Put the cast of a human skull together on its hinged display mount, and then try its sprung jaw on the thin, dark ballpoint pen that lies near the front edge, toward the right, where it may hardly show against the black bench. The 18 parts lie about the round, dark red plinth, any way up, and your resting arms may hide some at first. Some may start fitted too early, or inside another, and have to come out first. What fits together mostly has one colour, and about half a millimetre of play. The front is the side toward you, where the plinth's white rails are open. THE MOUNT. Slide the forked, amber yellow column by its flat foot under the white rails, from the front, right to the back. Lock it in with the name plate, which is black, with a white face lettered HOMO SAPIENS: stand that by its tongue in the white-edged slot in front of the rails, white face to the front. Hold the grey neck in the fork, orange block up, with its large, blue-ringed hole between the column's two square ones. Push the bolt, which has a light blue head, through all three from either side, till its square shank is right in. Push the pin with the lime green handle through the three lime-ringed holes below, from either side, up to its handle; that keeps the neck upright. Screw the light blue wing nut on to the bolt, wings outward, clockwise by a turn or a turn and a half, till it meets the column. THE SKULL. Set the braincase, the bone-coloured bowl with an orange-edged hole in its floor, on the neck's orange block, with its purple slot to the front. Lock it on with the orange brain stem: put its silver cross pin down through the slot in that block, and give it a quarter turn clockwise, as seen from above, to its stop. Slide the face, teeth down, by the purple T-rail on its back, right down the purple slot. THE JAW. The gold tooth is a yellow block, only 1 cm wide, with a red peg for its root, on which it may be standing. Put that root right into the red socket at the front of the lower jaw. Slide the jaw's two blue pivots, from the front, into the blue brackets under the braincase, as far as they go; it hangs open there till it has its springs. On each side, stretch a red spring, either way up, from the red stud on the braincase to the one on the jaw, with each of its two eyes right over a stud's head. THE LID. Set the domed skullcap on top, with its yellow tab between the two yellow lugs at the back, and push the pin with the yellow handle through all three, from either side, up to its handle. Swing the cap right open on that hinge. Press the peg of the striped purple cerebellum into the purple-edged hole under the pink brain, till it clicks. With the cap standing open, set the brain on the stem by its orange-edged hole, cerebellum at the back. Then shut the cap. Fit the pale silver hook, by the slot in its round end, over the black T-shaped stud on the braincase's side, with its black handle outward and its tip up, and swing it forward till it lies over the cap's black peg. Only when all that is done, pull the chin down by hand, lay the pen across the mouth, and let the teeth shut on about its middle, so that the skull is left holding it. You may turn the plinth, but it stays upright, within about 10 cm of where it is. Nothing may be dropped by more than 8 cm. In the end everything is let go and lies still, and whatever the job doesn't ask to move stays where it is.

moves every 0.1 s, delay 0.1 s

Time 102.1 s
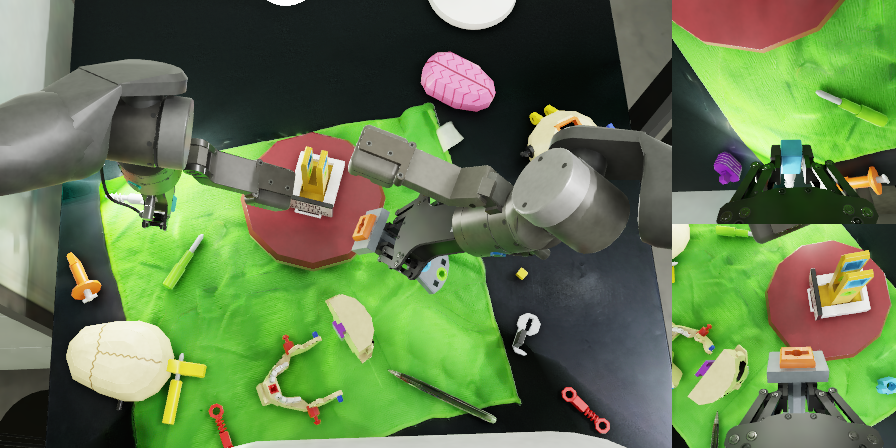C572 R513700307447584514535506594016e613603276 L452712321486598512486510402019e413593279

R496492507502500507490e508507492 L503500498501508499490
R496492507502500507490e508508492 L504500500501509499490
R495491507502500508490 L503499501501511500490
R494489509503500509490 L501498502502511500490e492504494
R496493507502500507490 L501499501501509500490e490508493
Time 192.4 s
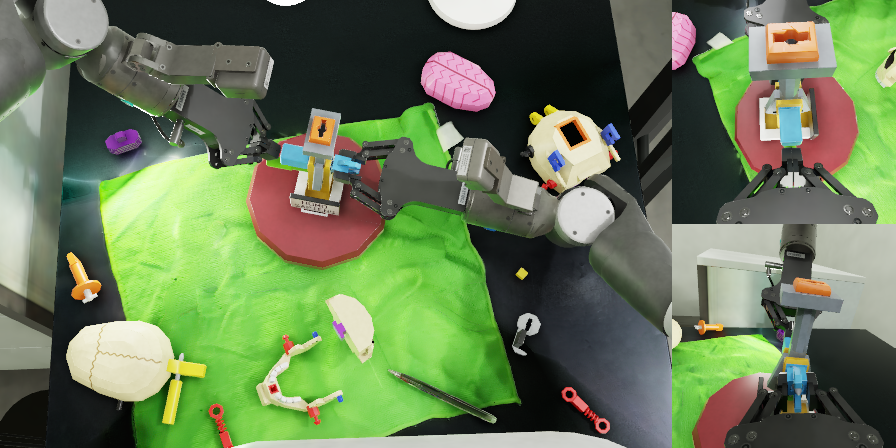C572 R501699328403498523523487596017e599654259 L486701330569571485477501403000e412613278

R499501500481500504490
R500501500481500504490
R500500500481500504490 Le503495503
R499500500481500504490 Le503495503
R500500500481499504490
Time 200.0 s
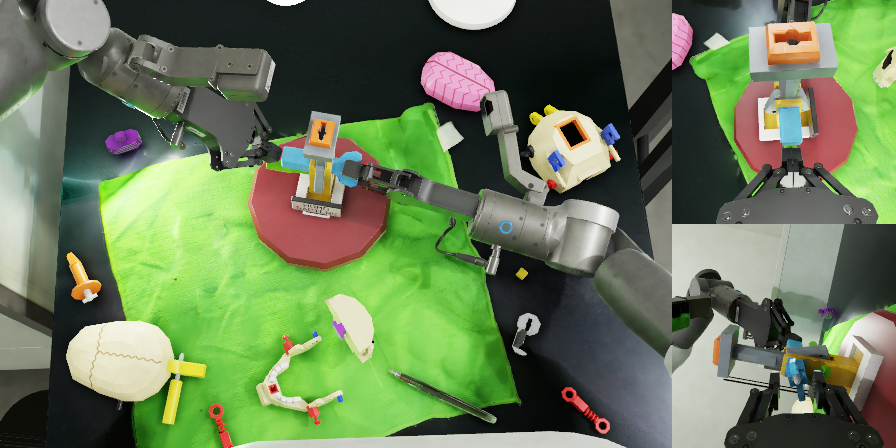C572 R504699327404496529503597522031e599659248 L486701329569571484477500403000e413611279

R517500498504502498500
R513501499503502498500
R511501501508498495488
R511500502514495492488
R514499505516494491492
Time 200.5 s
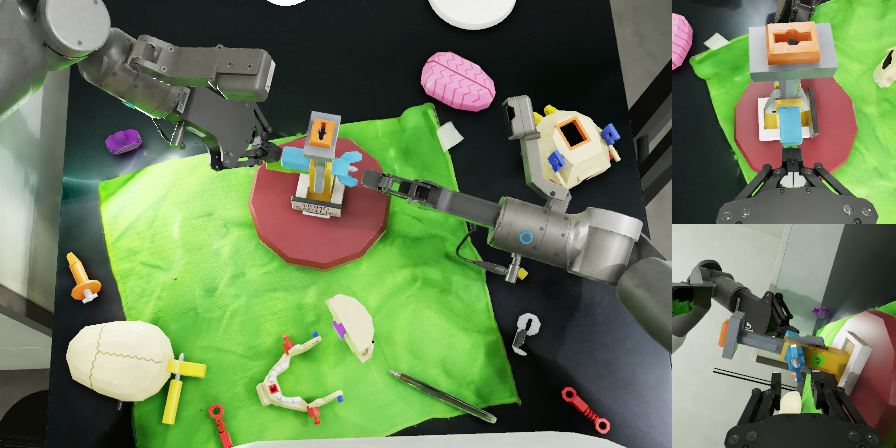C572 R509699325404498529507595530028e603658246 L486701329569571484477500403000e413611279

R513501504516493491500
R513502504516492490500
R514501504516492490500
R514500504516492491500
R513500504516492492500e502493509
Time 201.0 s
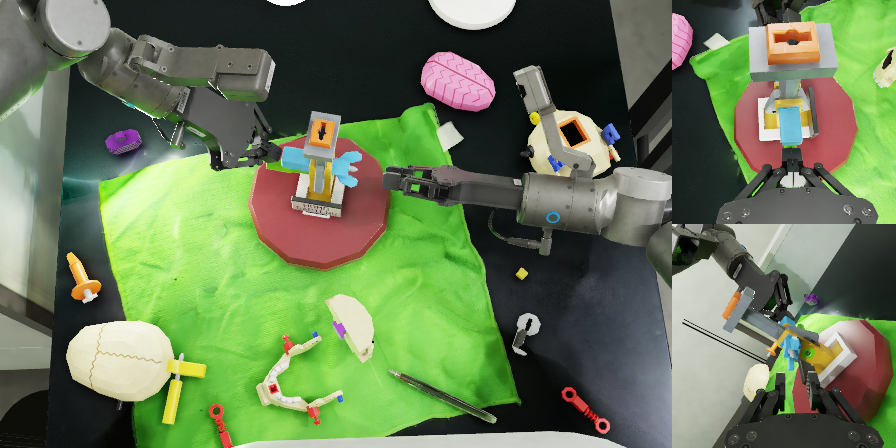C572 R514699325402508516516580557021e606652252 L486701329569571484477500403000e413611279

R513500504516492492500e502493509
R513499506516492492500
R514499505516491492500
R513500505516491492500
R513500505516491492500
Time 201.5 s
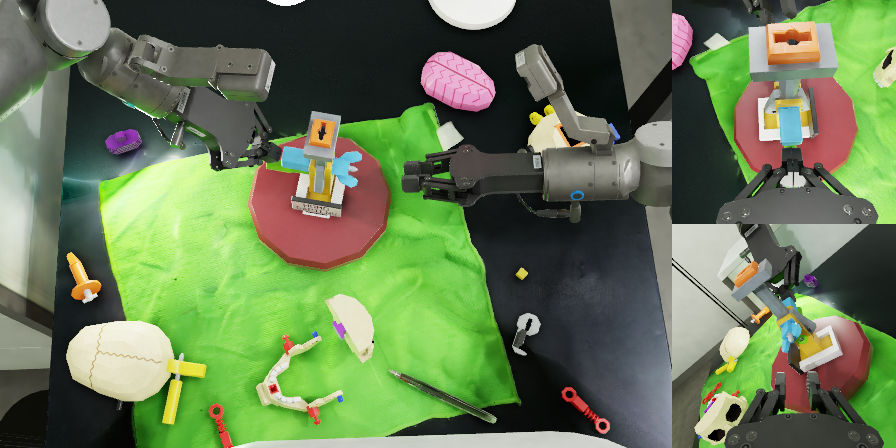C572 R520699325402522502514556582021e607648257 L486701329569571484477500403000e413611279

R513500504516491492500
R514500504515491492500
R513499504515490493500
R512499504516489493500
R512500505516490492500
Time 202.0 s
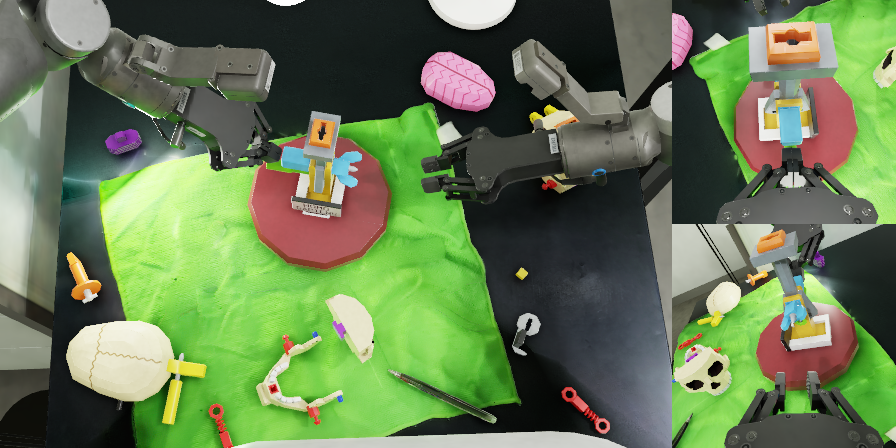C572 R526700325407536492504530595021e609643262 L486701329569571484477500403000e413611279

R513499504515491492500
R512498504515490493500
R512499504515489493500e506484508
R512499504515489493500e507483508
R513500504516490493500
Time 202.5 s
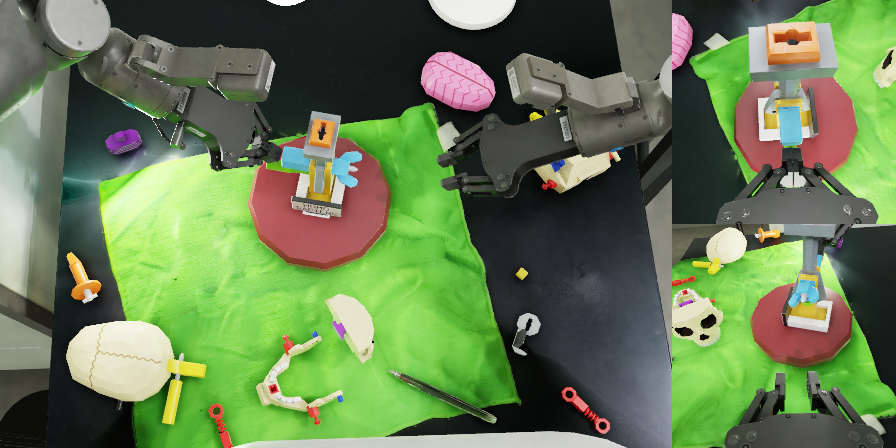C572 R531700326415552487487504599021e611637265 L486701329569571484477500403000e413611279

R512499503516490493500
R512499503515489493500
R511498504515488493500
R512498504514488493500
R512498504514488494500
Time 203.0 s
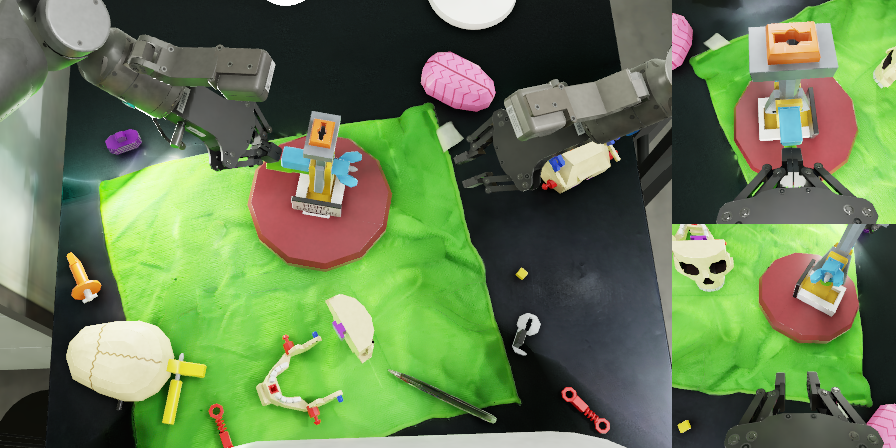C572 R537701327427566486465481592021e613631267 L486701329569571484477500403000e413611279

R512499504514488494500e506484504
R512499504514488494500e506484503
R513499503514487493500
R512498503514487493500
R511498504514487494500
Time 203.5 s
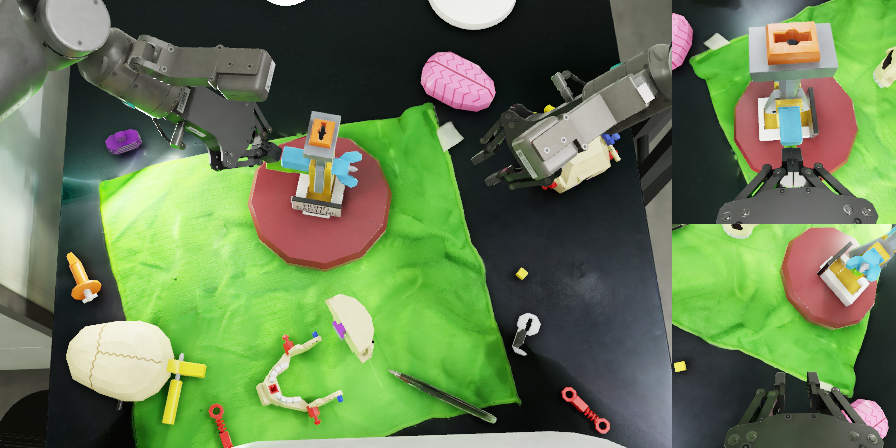C572 R542701328439578488442466574021e616626268 L486701329569571484477500403000e413611279

R511498504513487494500
R512498503513487494500
R511497504513487494500
R512498503513487493500
R511498503513487493500
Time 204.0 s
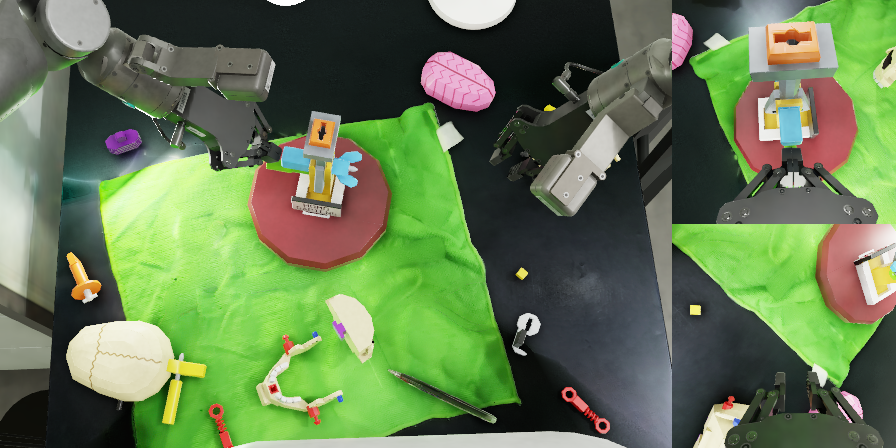C572 R548701329452587494422460549021e618623267 L486701329569571484477500403000e413611279

R511498503512486494500
R511498503512486494500
R512498504512487494500
R511498503512486494500
R511498503512486493500
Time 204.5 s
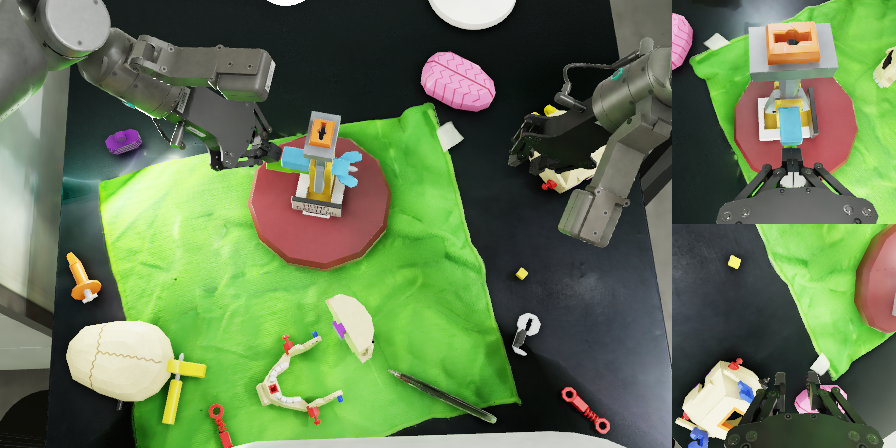C572 R553701330463593502409463521021e620621265 L486701329569571484477500403000e413611279

R511497503512487494500
R506497501507492497500
R507499500506493497500
R508499502508491495500
R508499501507491495500
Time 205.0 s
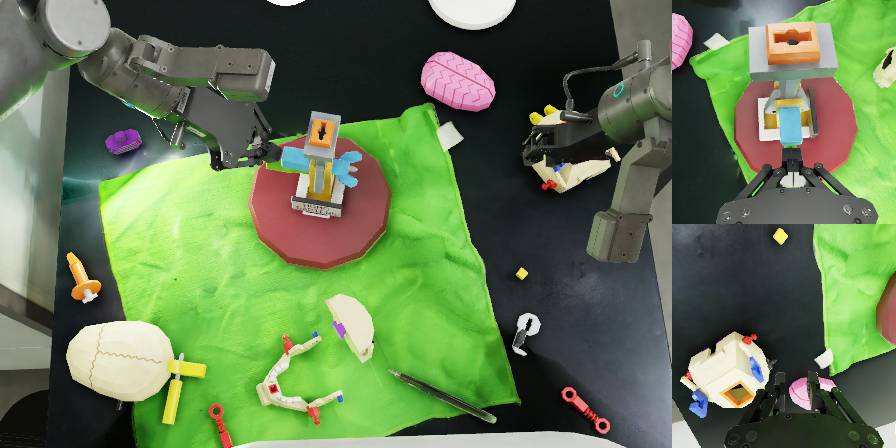C572 R557701331471595512404471496021e622620262 L486701329569571484477500403000e413611279

R506499501506492496500
R508499502506493496500
R507499502505493496500
R506499501504493497500
R506499501504494497500
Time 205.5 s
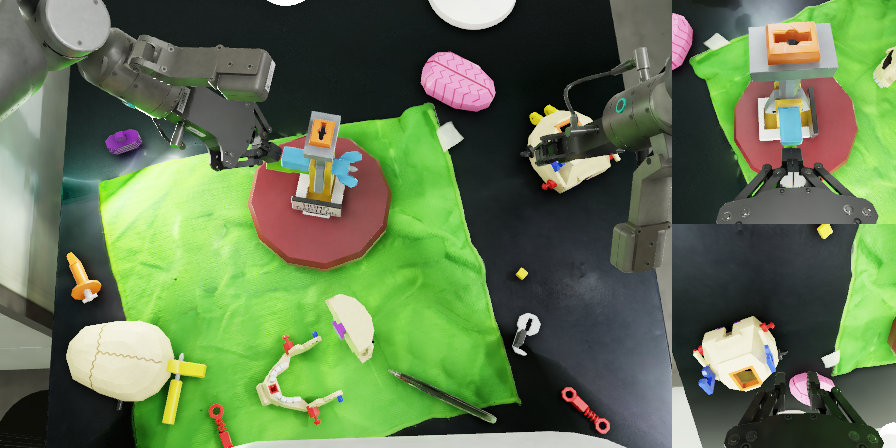C572 R561701332477596519404482477021e624619260 L486701329569571484477500403000e413611279

R507500501504495497500
R505500500504495497500
R506500500503495497500
R505500500503495497500
R505500501503497497500
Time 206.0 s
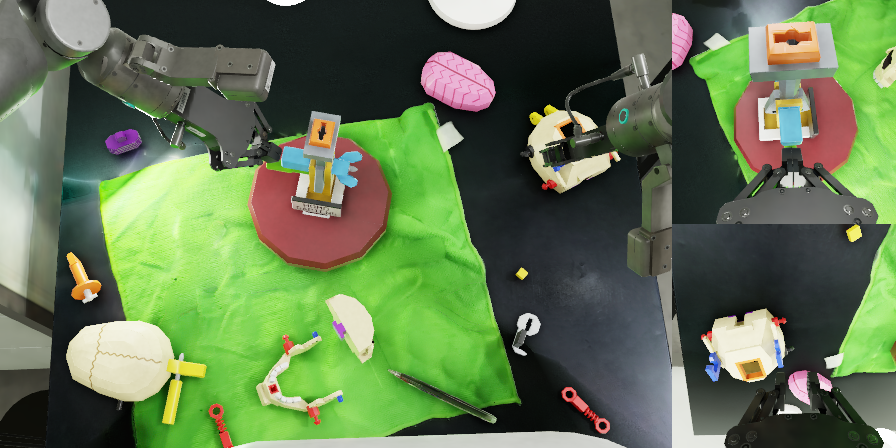C572 R563701332481595524406489467021e625618258 L486701329569571484477500403000e413611279

R505500500503496497500
R506500500503495497500e503492499
R506500500503495497500e503491499
R506498502504495496500
R506498501503495497500
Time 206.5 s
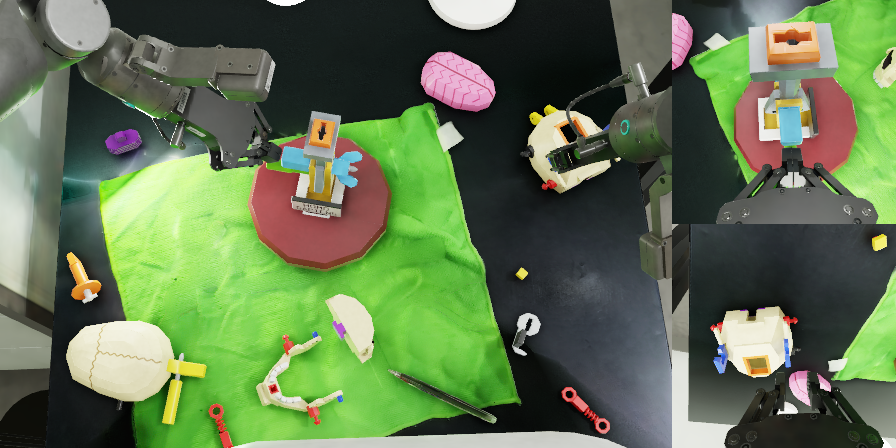C572 R565701332483595527409496459021e626616258 L486701329569571484477500403000e413611279

R505499501502496498500
R504499501
R502499500
R502499501
R502499501
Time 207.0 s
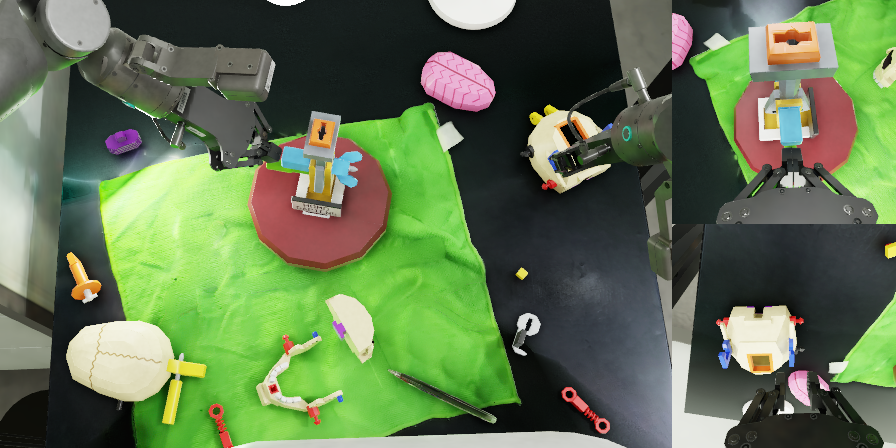C572 R566701332485594529411500454021e627616257 L486701329569571484477500403000e413611279

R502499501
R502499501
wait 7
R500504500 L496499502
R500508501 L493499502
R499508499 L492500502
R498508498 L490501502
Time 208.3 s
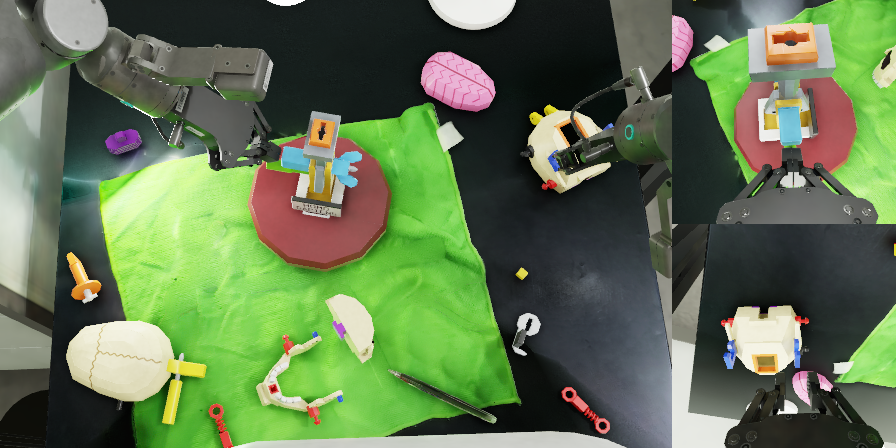C572 R567702333485594530411501455021e627616257 L486701329569570484476501403000e413611278

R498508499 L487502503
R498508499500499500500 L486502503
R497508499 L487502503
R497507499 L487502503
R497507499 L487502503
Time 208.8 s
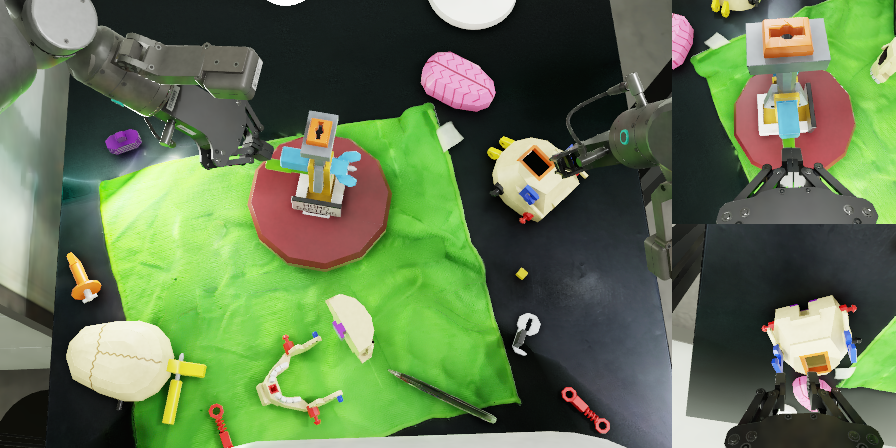C572 R567704333485594530411501454021e626617258 L484700330570570483476501403000e412612278

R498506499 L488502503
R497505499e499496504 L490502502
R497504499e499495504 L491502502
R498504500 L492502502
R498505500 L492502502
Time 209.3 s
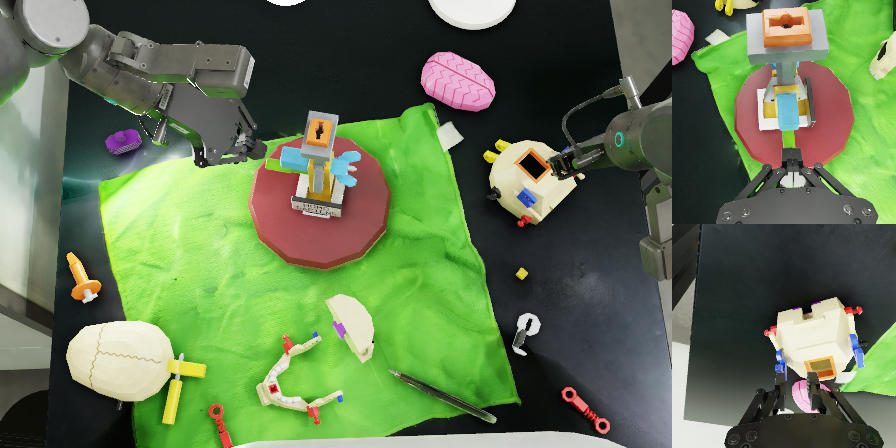C572 R567706334485594530411501454021e625616259 L482700330570570484476501403000e412612278

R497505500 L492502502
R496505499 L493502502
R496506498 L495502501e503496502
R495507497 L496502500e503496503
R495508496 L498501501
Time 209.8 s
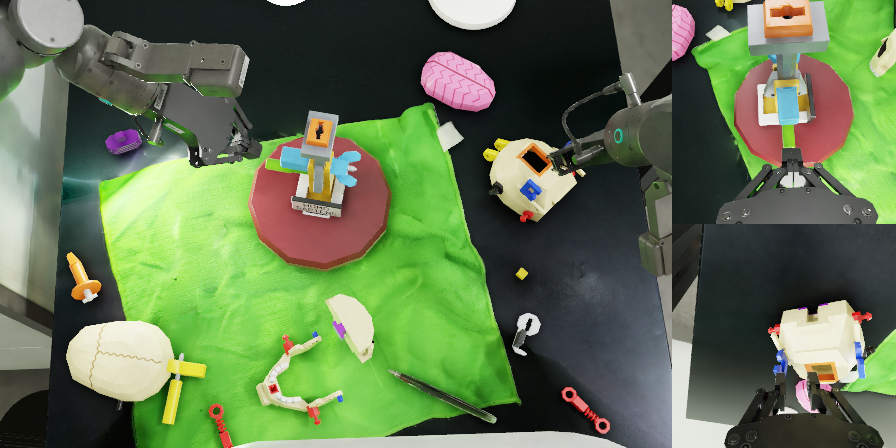C572 R567707335486594531411502455021e625616259 L481701330570570484477501403000e412611278

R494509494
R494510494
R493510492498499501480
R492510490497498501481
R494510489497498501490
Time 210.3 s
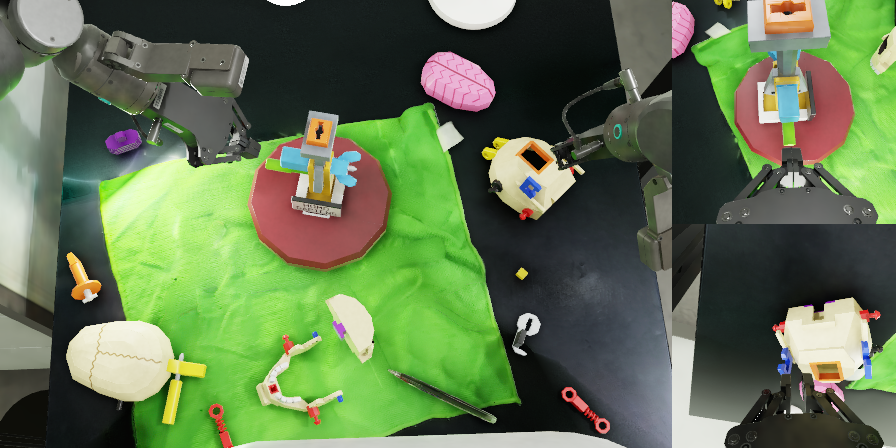C572 R568707337487594532411503455011e625617260 L481701330569571484477501403000e412610278

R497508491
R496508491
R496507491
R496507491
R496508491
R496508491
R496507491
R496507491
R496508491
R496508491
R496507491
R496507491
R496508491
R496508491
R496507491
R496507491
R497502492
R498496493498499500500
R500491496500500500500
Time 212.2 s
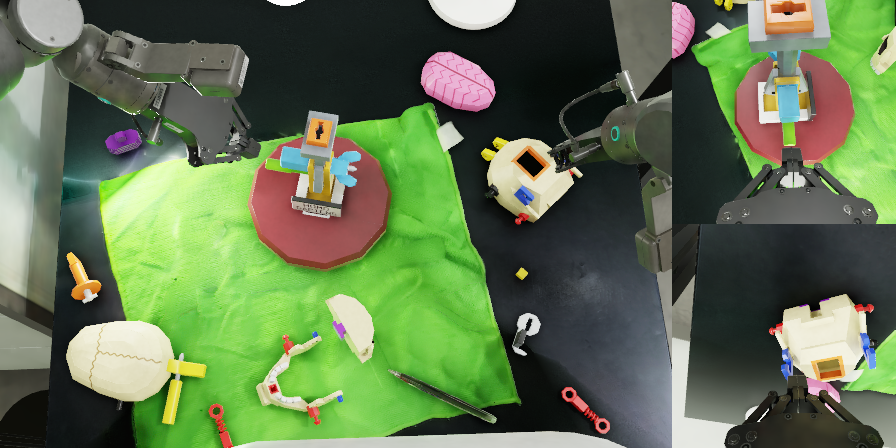C572 R566707336486594531411501454000e625617260 L481701330569570484477501403000e412610278

R501491501
R497491497500497500500
R495490493500495500500
R495490495501495501500
R494494492500495501514
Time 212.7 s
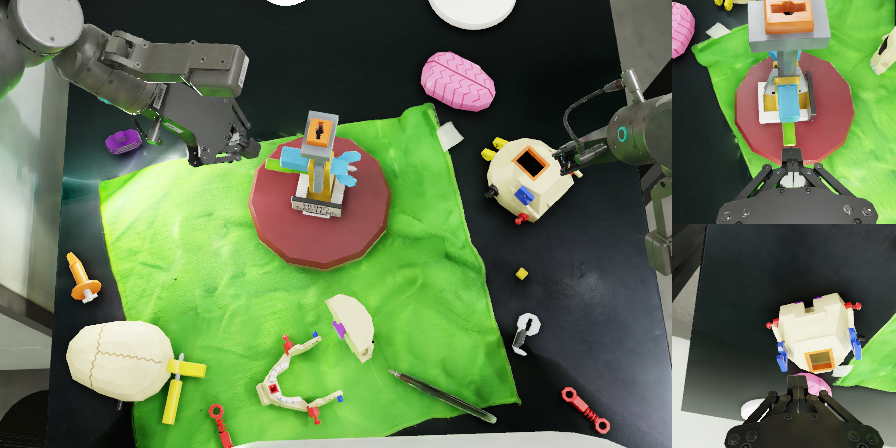C572 R566703334485594531413502452000e626615259 L481701330569570484477501403000e412610278

R493497489499494500508
R492499488499493500506
R493500490499494500500
R494500490499495500506
R494500491499495501506
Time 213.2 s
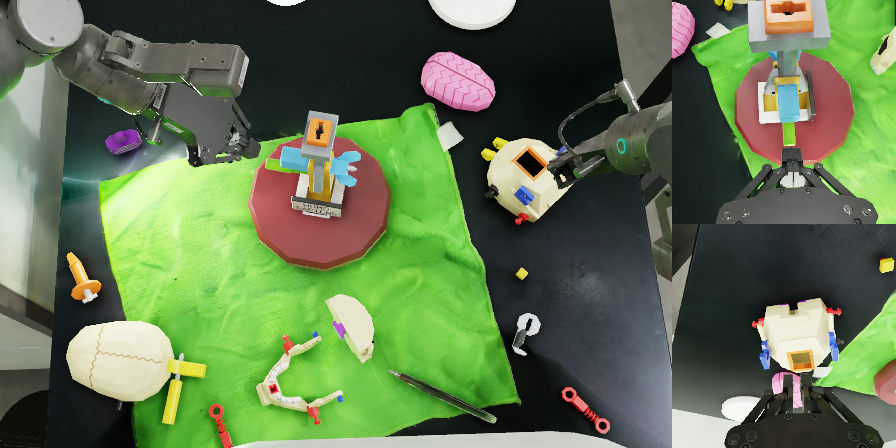C572 R563701330482594528418501443008e627614257 L481701330569570484477501403000e412610278

R495500492499496501500e501493501
R496500493500496500500e501492502
R496499493500496500500
R496500493499497500500
R497500494
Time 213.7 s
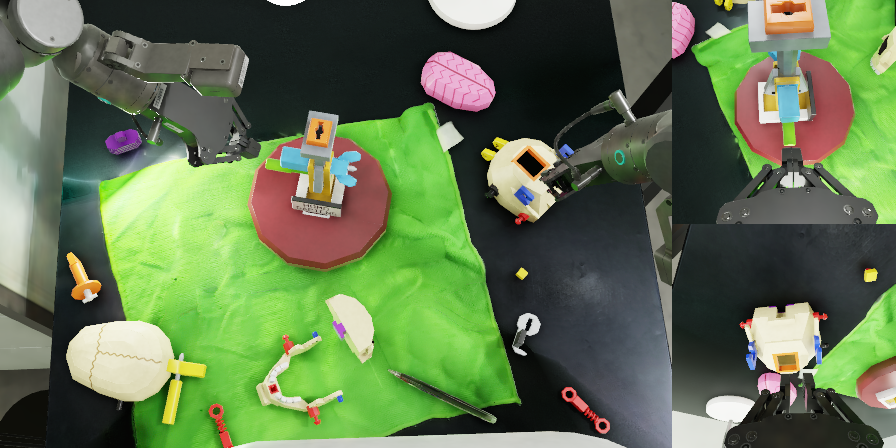C572 R561701327479594526422500438012e627611257 L481701330569570484477501403000e412610278

R496500495500497500507
R496501495500497500507
R497501495499497500505
R497500494
R497500495500498500500
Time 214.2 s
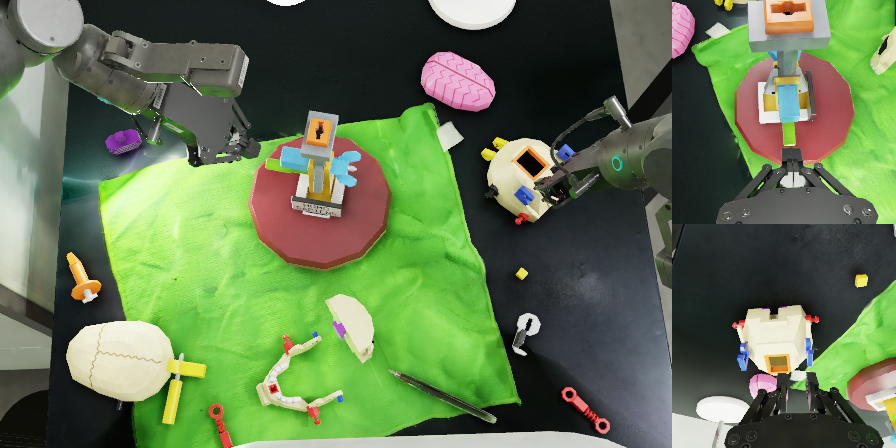C572 R560701325478594525424500435018e628611257 L481701330569570484477501403000e412610278

R497500495500497500500
R497500495e500493502
R497500495499498500500e500493503
R497500495499497500500
R496501495499497500500
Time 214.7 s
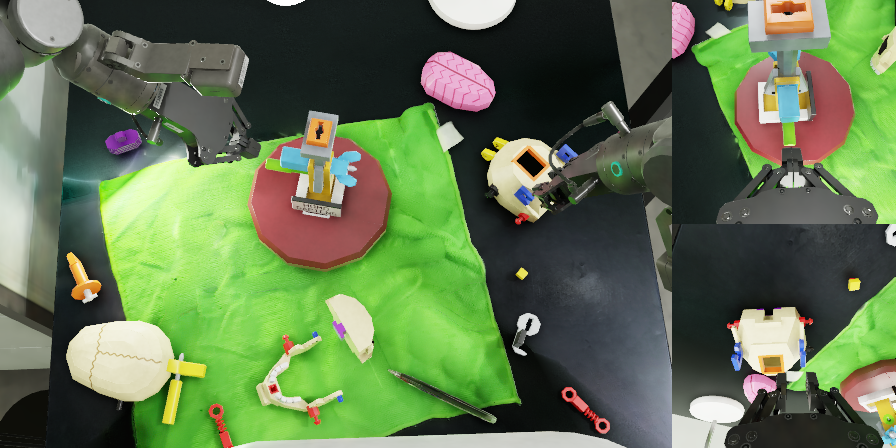C572 R559701323478595524426499433018e628609257 L481701330569570484477501403000e412610278

R496501495500497500500
R496500496
R497500497
R499500498
hold
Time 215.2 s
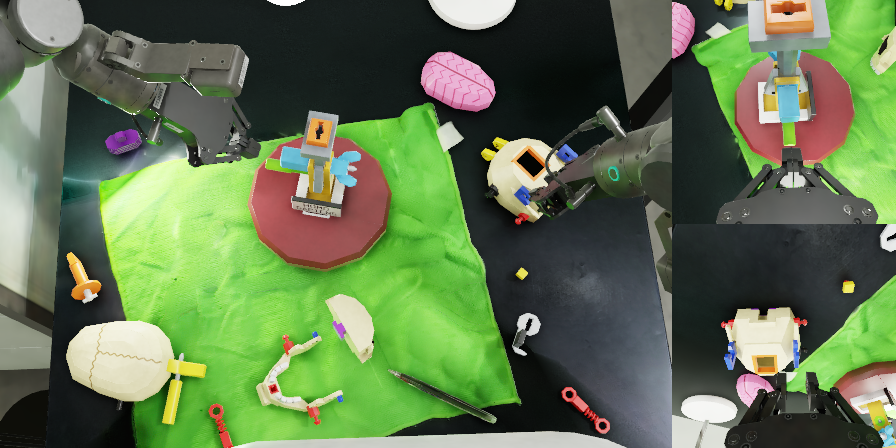C572 R558701322477595523428499430018e628609257 L481701330569570484477501403000e412610278

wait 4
R499504501
R498507502
R498507501
R498507500
R498508501
R498508500501500500500
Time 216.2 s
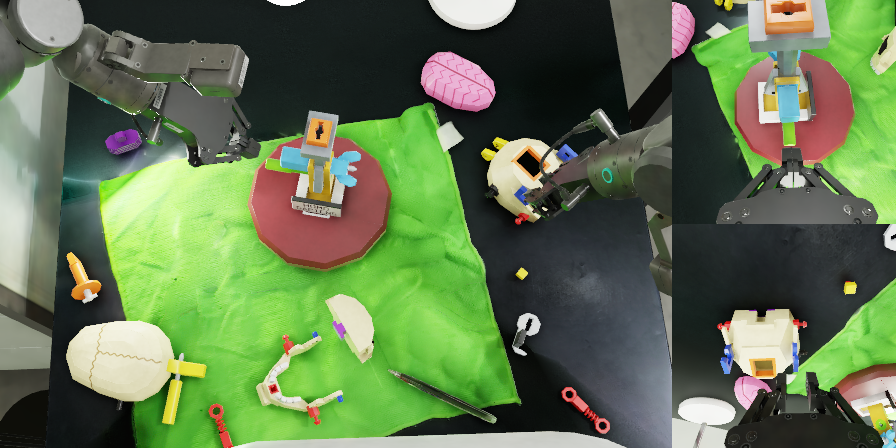C572 R557703322476594523429499430018e627610258 L481701330569570484477501403000e412610278

R499507501
R499507499
R499506500
R498505500
R498505500
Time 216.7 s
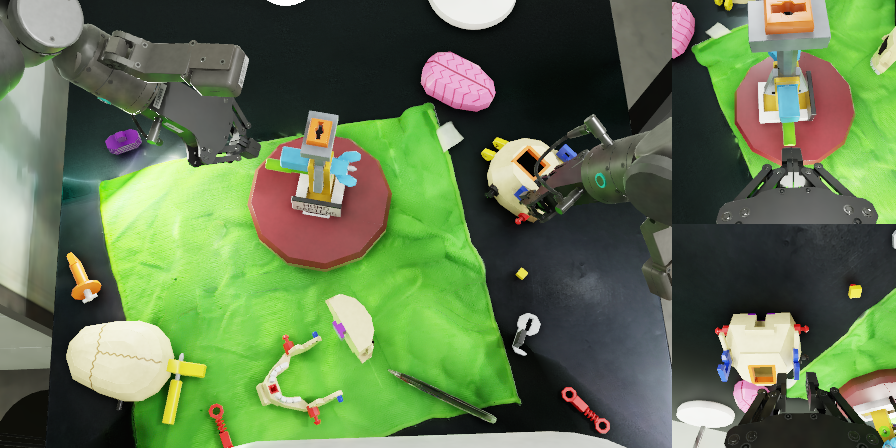C572 R557705323476594524429500430018e626611259 L481701330569570484477501403000e412610278

R499506500
R500506501
R499505501
R498504500
R498505500
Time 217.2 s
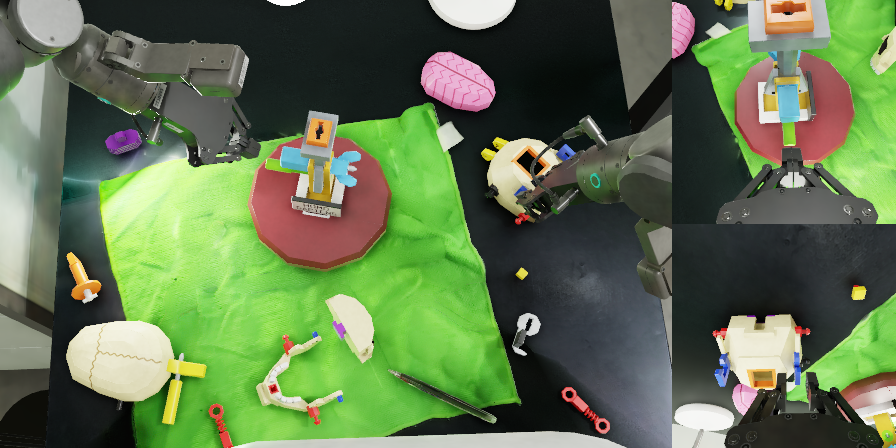C572 R556707324476594524429500430018e626612260 L481701330569570484477501403000e412610278

R499505500
R499505500
R499505500
R499505500
R500504500500500500482
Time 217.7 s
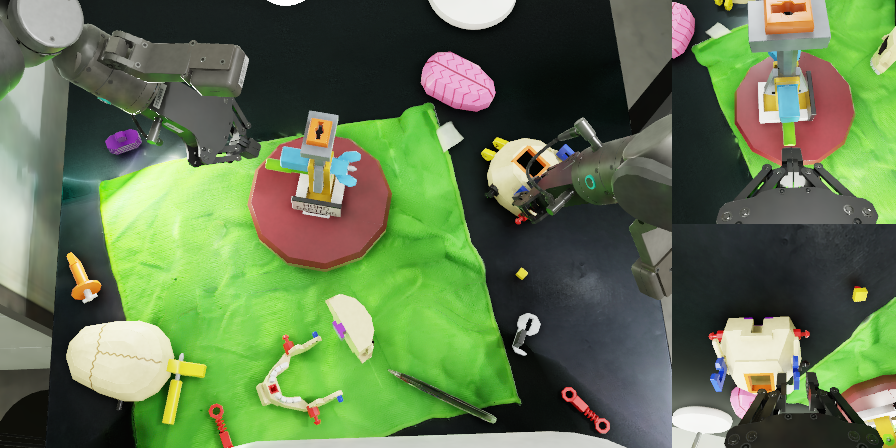C572 R556709324476594524429500430018e625612261 L481701330569570484477501403000e412610278

R500502500500500500482
R500501500499500500490
hold
hold
hold
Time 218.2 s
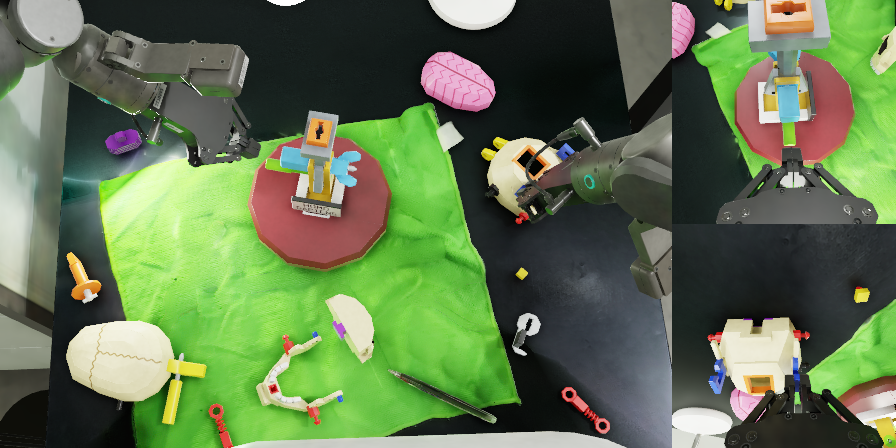C572 R555709324476594524429500430005e625612261 L481701330569570484477501403000e412610278

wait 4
R500495499 L502496496503503499527
R499489498498501501496 L504491493507506498527
R498485499498502502496 L504489491509506498521
R498486502 L503491493507504498505
R497489500498503504496 L504491492506505498500
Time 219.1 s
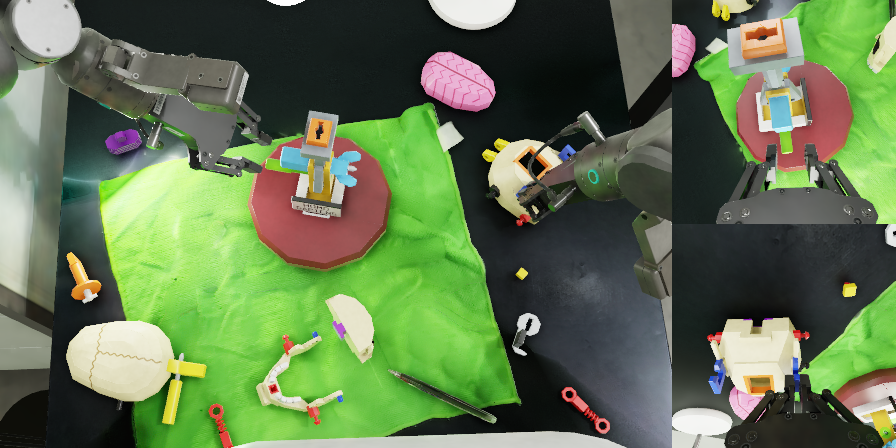C572 R555706323475595521428497431005e625612261 L482698328570570486471511405026e409607276

R495491498495505507496 L504490491508506498500
R495491498495507507496 L505488490509506498500
R497493500496505505496 L503491492506505498500
R497494499496505505496 L504491492506505498500
R496494498495506506496 L504491492508505498500
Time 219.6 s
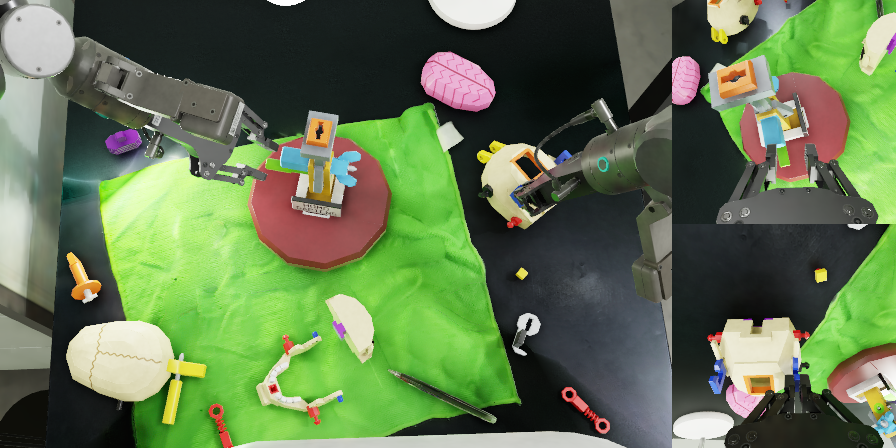C572 R553703321467593516423484438005e626611259 L484693325572569489463524410026e405604273

R496494498494507507496 L505488490509506497500
R497496499495505505496 L503491491507505498500
R497496500496505505496 L503491492506505498500
R495495498495506507496 L504490491508505498500
R495495498494507507496 L505488491509506498500e488501488
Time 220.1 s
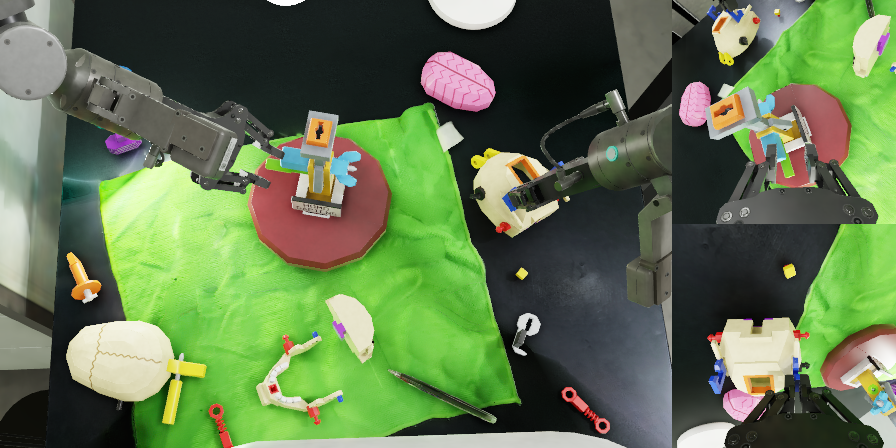C572 R550701320459590511420470448005e627611258 L486688321573567492456538419026e401602270

R498496499495505505496 L504490492507505498500e491503490
R498496499495505505496 L505490493507504497500
R496495498494506506496 L505490491508505497500
R496495497494506507496 L506487491509506497500
R497496498496505505496 L505490493507505498500
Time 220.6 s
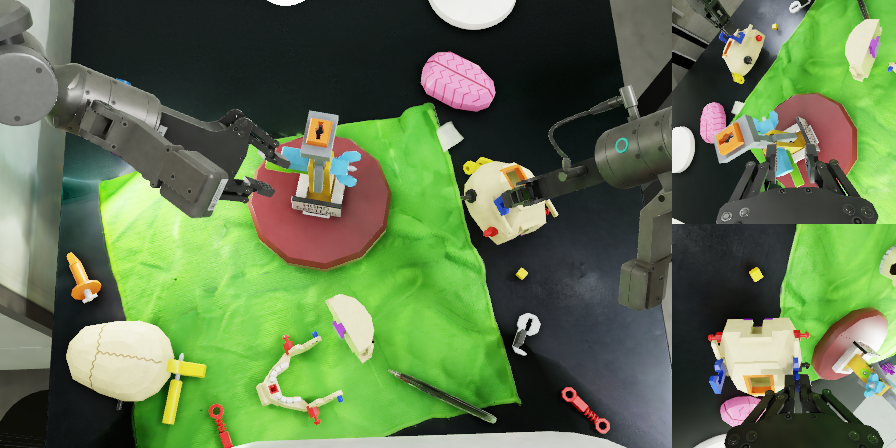C572 R548699318451587507419457459005e627611258 L487684317575566494451549428026e397601265

R498497499495505505496 L505490493507505498500
R496496498494505507496 L506489492508506498500
R496496498494506507496 L507487491509506497500
R497496499495505505496 L505490493507505498500
R497496499495505505496 L505490493507505498500
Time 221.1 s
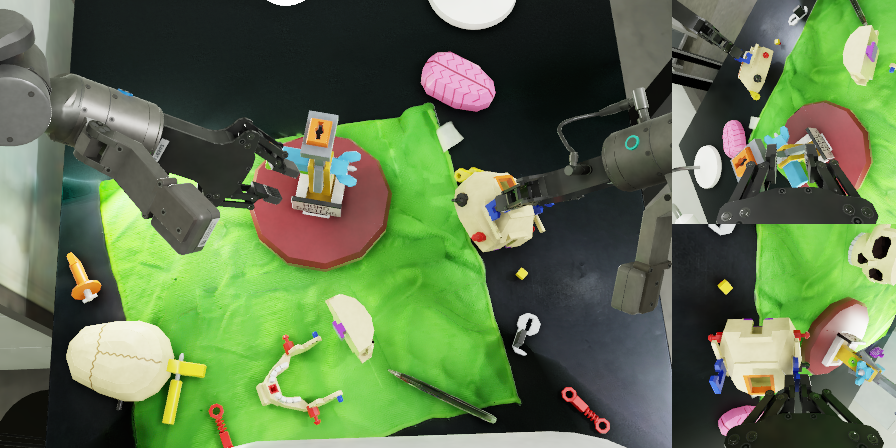C572 R545697316441581503422444472005e628612256 L490679314577563496447561441026e394600262

R497496498494505506496 L506488492509506498500
R496496497493506507496 L507487491509506497500
R498497499495505505496 L505490493506505498500e495505492
R498497498495504505496 L505491493507505498500e495505492
R496497498494505506496 L506490492508506498500
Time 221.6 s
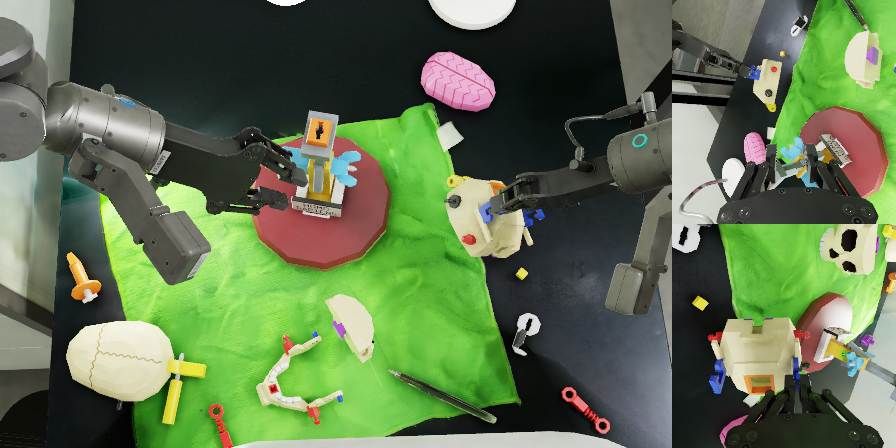C572 R543696315433574500427434486005e628613256 L492674310579561497444570457026e391601258

R496497497493506507496 L507489490508506497500
R497498498495505505496 L505490493507505498500
R498498498495505505496 L505491492507505498500
R497497498494505506496 L506489492509506498500
R497498497493506507496 L507488490509506497500
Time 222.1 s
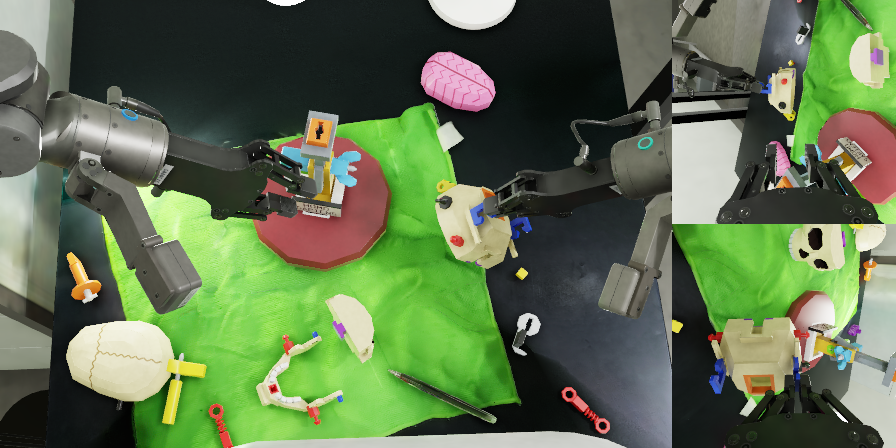C572 R541694314425566499434425499005e628614255 L495670306581558497443578473026e389601256

R498498497494505505496 L505491492506505498500
R498498497494505505496 L505491492506505498500
R497497498494505506496 L506490492509506498500
R497498497493505507496 L506488491509506498500
R498498497494504505496 L505491492506505498500
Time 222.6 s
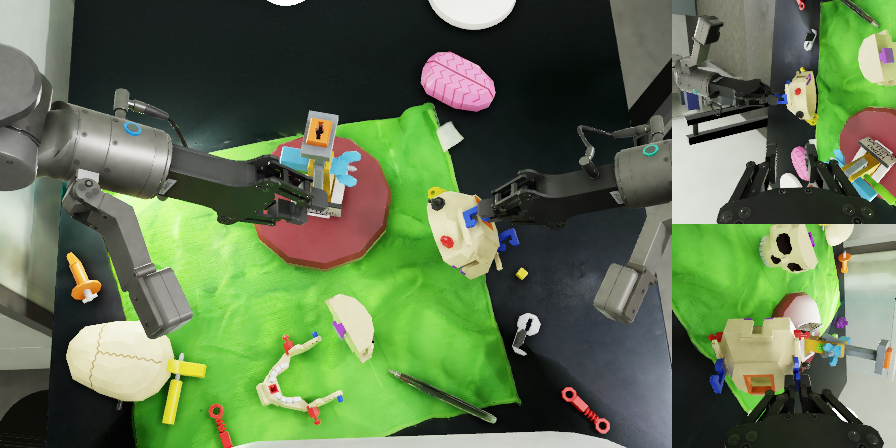C572 R539693312419558499442419512005e628614254 L497665302583556497444582488026e388601253

R497498497494504505496 L505491493507505498500e497506494
R495497497494505506496 L506490492509506498500e497506493
R496497497493506507496 L507488490509506497500
R497498497494505505496 L505491492506505498500
R497497496492506507496 L502495496503502499500
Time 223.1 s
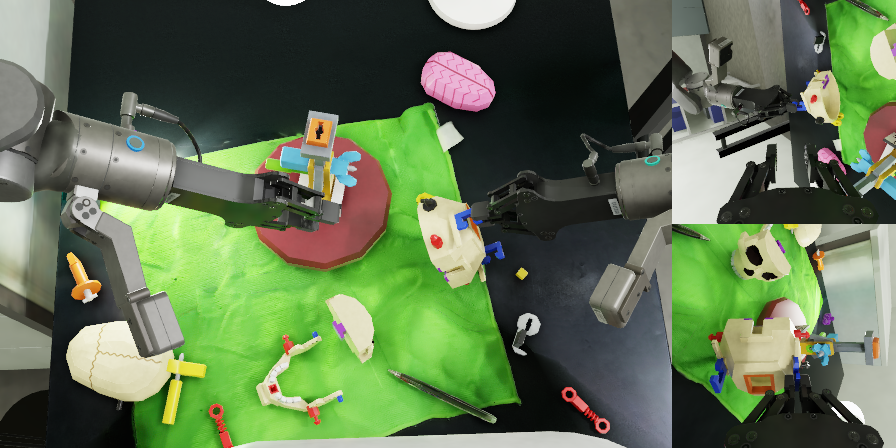C572 R536691311412548501455415528005e628616254 L500660298585553496447585507026e387603251

R494495495489508510496
R493496494488509511496
R493496494488509511496
R493496494487509511496
R493496494487509511496
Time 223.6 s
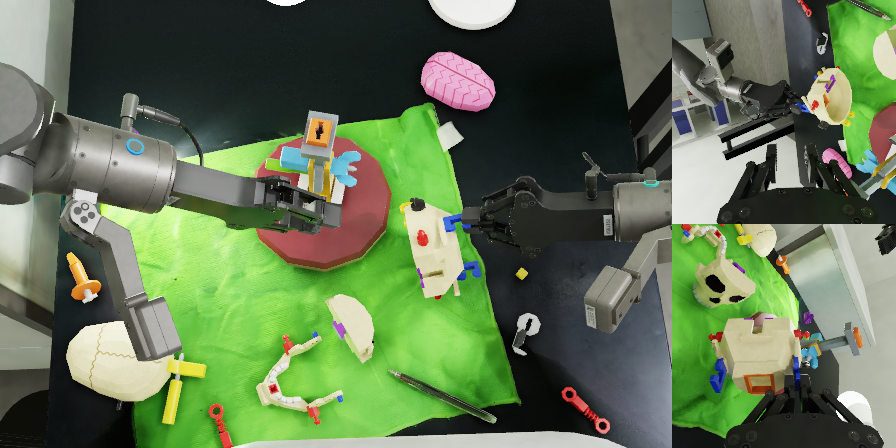C572 R533689309406532506474416547005e628618252 L501659297585553496448585509026e386603250

R492496493487508512496
R492496492487508512496
R492496493487508511496
R492495493487508511496
R491494492487508512496
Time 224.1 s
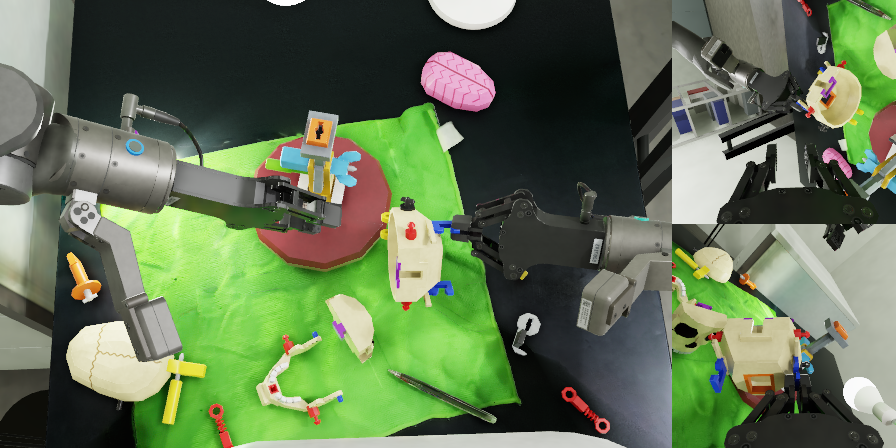C572 R529686306402513518503428569005e628621251 L501659297585552496448585509026e386603250

R491495492486508512496
R490495492486508512496
R491494493487508512496
R491494492487508512496
R491495493487508512496
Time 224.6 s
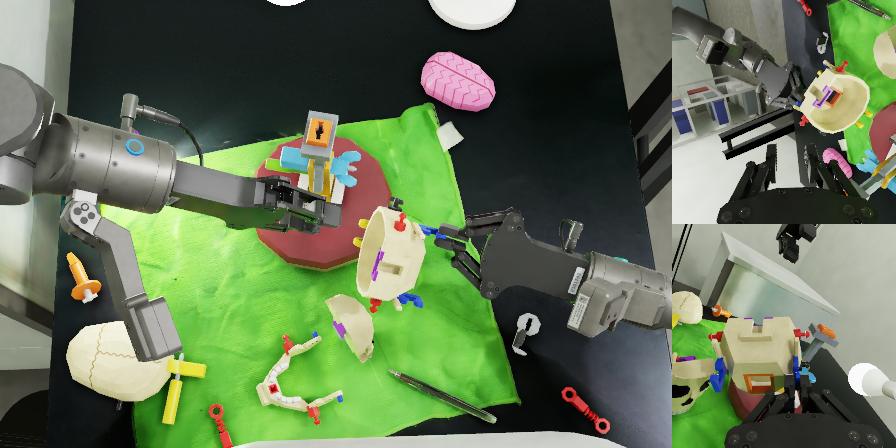C572 R525684304405497532529449581005e627625250 L501659297585552496448585509026e386603250

R491495492487507512496
R491495493486507512496
R491494493486507512496e499512490
R491494493487507511496e499513489
R495495495492505507496
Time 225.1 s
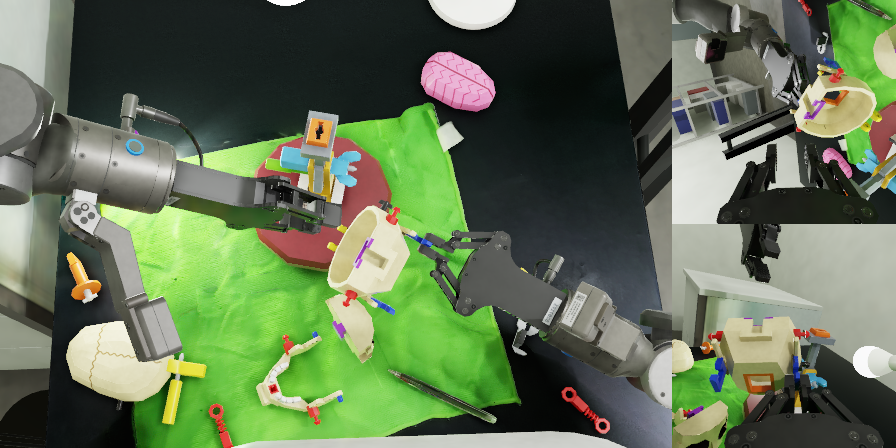C572 R521681301413487547549477584005e626630248 L501659297585552496448585509026e386603250

R495495497493504507496
R495495498491505508496
R493495495492504508496
R494496495492504507496
R495496496492504507496
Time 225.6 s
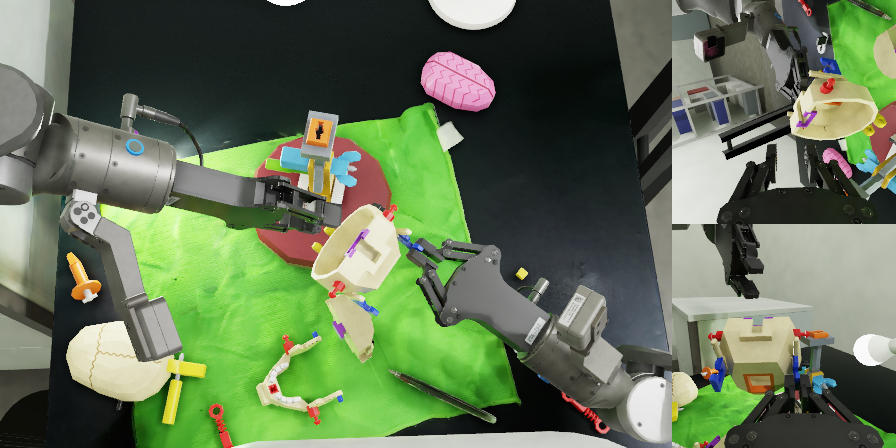C572 R519680300419483556558496582005e625634246 L501659297585552496448585509026e386603250

R495496496493504507496
R496496497494503506496e499508491
R496497497494503505496e500507491
R497496498495503505496
R496496498495503505496
